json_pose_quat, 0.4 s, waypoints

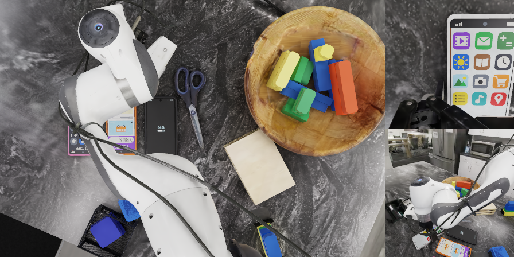R 617 393 4, 0 0 -100, -95 30 0, 88. Camera 499 204 972, -1 -1 -100, 25 -97 0
{"arm": {"position": [0.617, 0.393, 0.004], "rotation": [0.000, -0.591, 0.807, -0.002], "gripper": 0.088}}

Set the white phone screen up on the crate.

{"arm": {"position": [0.616, 0.393, 0.005], "rotation": [-0.004, -0.591, 0.807, -0.002], "gripper": 0.048}}
